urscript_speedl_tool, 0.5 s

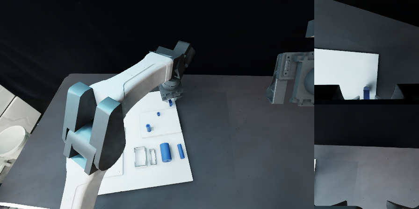R 280 328 232, 6 67 74, 100 0 -8, 73. L 9 511 368, -9 90 42, 98 0 21, 28. Camera 561, -8 82 56, 100 9 0

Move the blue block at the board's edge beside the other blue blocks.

speedl(in_tool([0.000, 0.000, 0.000, 0.00, 0.00, 0.00]), a=5) # right
rq_move(3) # right
speedl(in_tool([0.000, -0.001, 0.001, 0.00, 0.01, 0.00]), a=5) # left
rq_move(158) # left
